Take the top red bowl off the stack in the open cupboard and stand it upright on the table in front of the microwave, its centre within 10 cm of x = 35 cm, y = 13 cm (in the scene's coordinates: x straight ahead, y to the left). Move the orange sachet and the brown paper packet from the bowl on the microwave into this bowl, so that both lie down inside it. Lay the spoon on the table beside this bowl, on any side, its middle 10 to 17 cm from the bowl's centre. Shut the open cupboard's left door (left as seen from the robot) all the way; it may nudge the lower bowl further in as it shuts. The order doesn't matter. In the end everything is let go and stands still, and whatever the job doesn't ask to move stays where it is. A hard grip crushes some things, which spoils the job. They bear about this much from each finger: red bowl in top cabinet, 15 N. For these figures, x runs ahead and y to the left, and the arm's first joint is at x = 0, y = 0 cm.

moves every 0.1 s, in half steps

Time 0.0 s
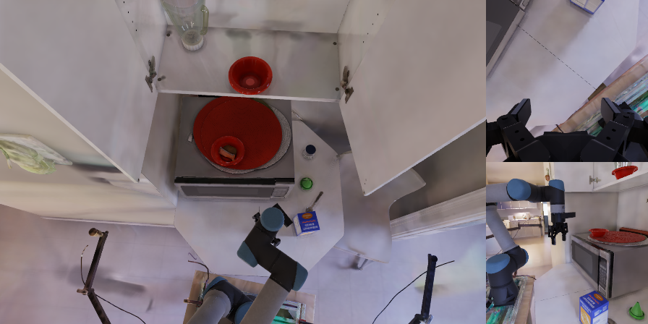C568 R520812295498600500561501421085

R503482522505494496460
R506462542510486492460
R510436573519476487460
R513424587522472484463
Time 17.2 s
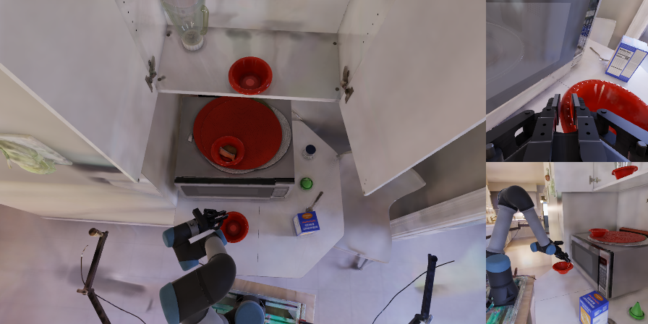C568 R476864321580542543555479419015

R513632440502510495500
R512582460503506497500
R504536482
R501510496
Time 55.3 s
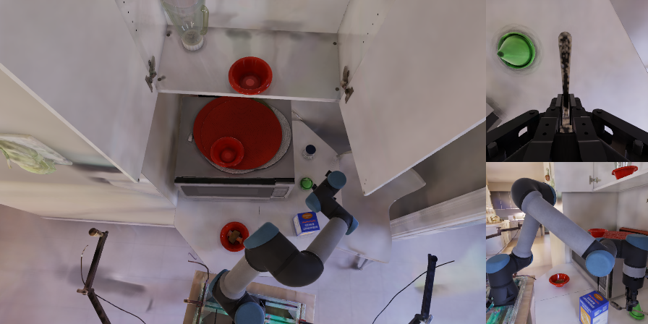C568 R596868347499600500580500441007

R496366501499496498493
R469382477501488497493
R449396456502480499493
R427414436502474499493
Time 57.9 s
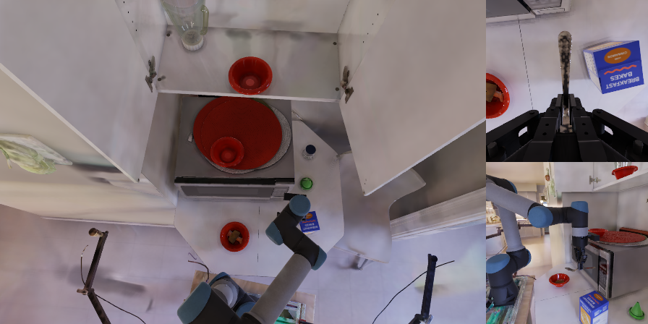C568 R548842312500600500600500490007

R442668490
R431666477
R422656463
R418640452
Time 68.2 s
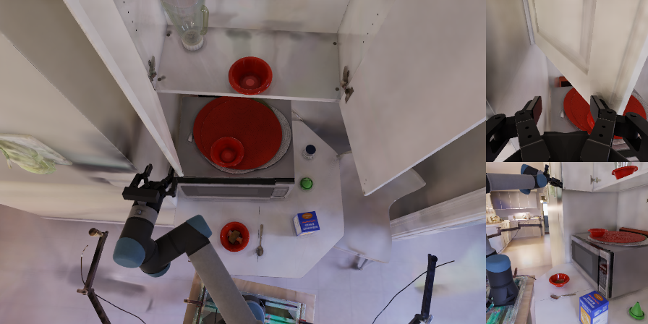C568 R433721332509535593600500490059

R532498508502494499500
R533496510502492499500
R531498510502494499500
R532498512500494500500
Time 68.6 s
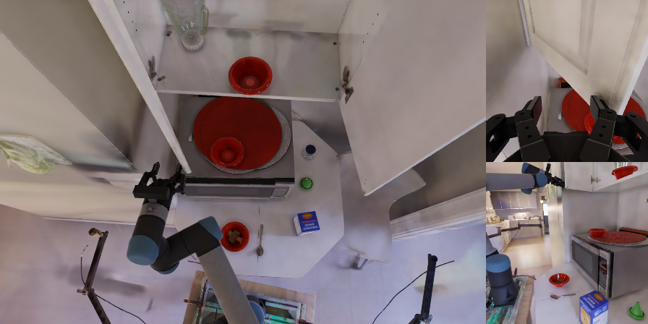C568 R439721334506534594600500494059

R532498512500494500500
R534496512500494500500
R532498512500494500500
R532498512500494500500
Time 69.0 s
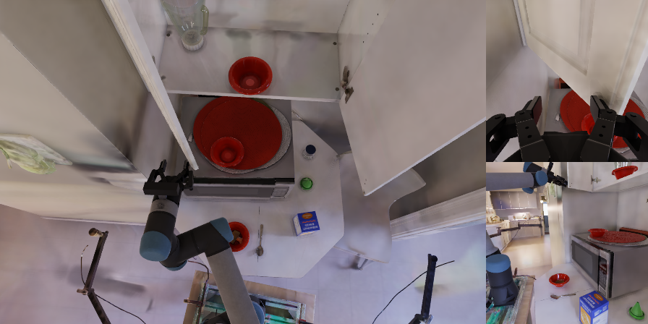C568 R444721337502535594600500498059

R529498511500494500500
R527498512502494499500
R526498514502494499500
R529498517502494499500
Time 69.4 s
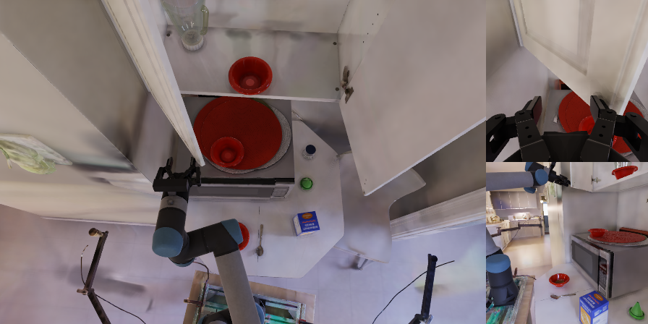C568 R449721340499534594600500502059

R529498517500494500500
R529498517500494500500
R529498516500494500500
R529498516500494500500
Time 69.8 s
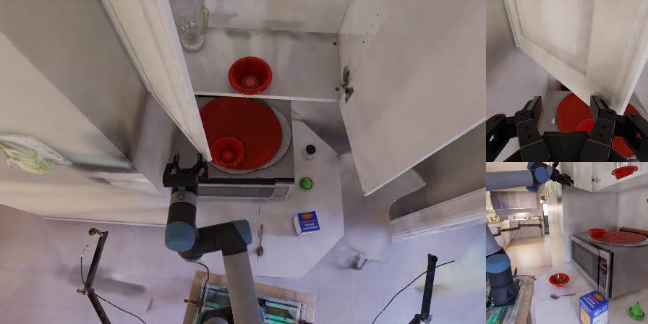C568 R454721343495535594600500505059

R524498515500494500500
R523498517500494500500
R523500517502494499500
R526498521502494499500
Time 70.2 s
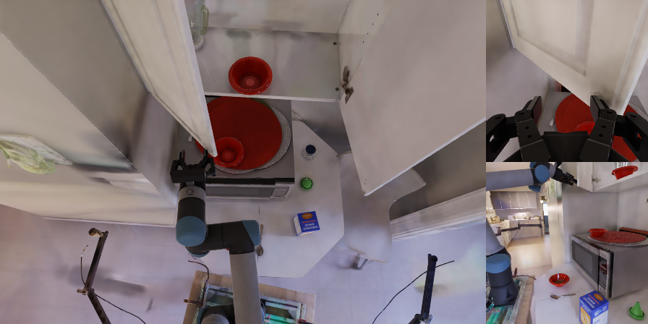C568 R458721346491535593600500509059

R524498521502494499500
R524498521500494500500
R524498521500494500500
R525498523500494500500
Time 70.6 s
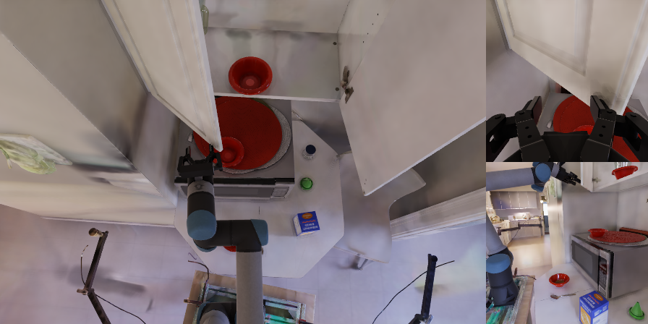C568 R463721350488534593599500513059

R522498520
R520498521500494500500
R518496521500494500500
R520496527502492499500
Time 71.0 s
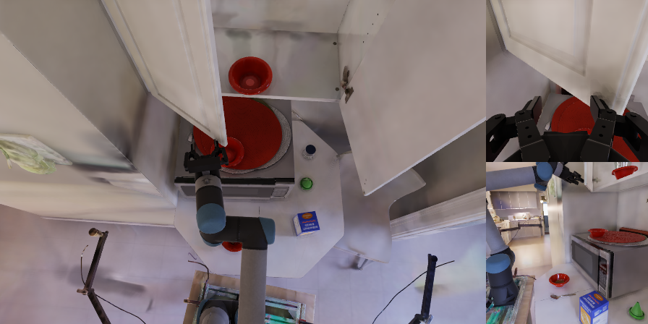C568 R466721354484535592599500516059

R520496527502494499500
R522498526502494499500
R520496527500494500500
R520498527500494500500
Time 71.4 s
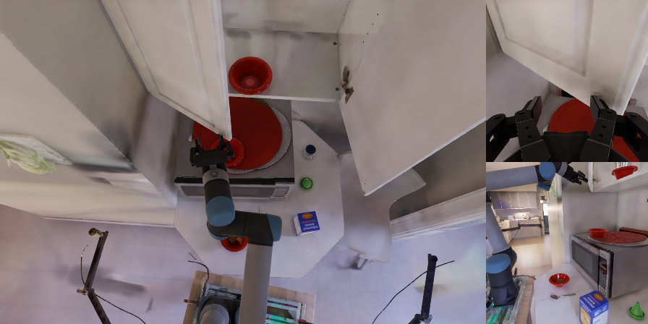C568 R470721359481534592598500520059

R516496522
R515498520500494500500
R515496525502494499500
R516498528502492499500
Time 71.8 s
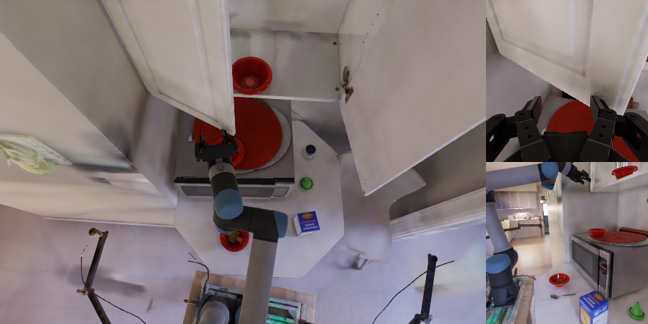C568 R472721363478534591597500524059

R515498531502494499500
R516496528500494500500
R517496530500494500500
R516496528500492500500
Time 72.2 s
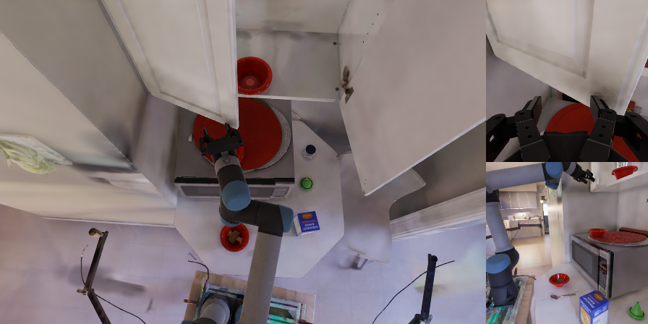C568 R475721368474534590596501527059

R512498523499494498500
R510498522499494498500
R509498526502496499500
R511498532502494499500
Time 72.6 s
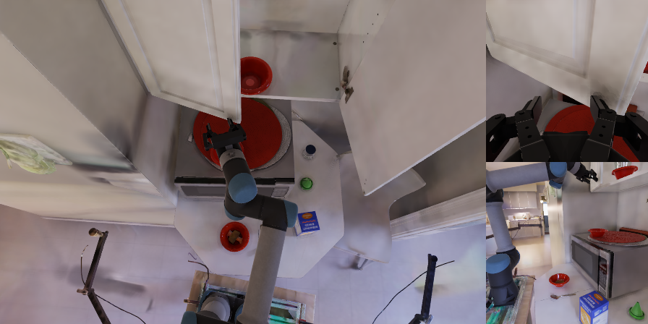C568 R477721373471534589595500531059

R511498532502494499500
R511498532500492500500
R511498532500492500500
R510498530500494500500
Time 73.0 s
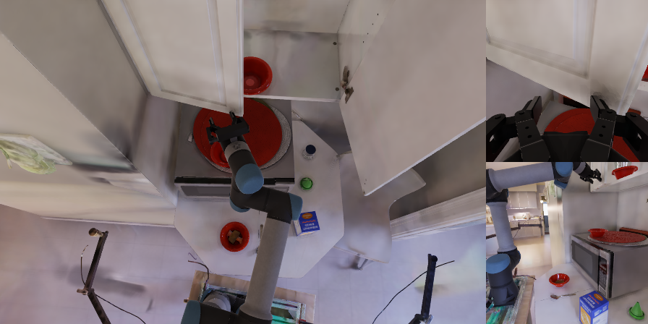C568 R479721379467534588594500535059

R507498521
R505498520500496500500
R503498522
R505498526500494500500
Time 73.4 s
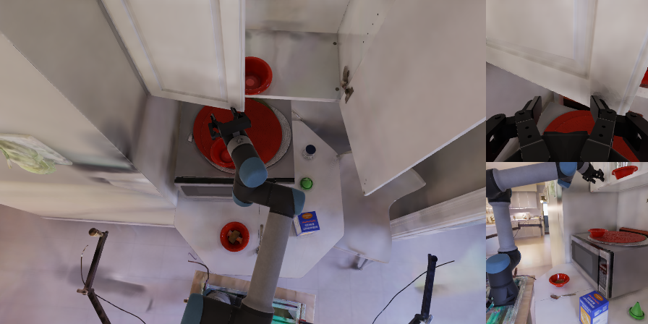C568 R480721383465535587593500537059

R503498522
R503498520502496499500
R502498518
R503498516502496499500
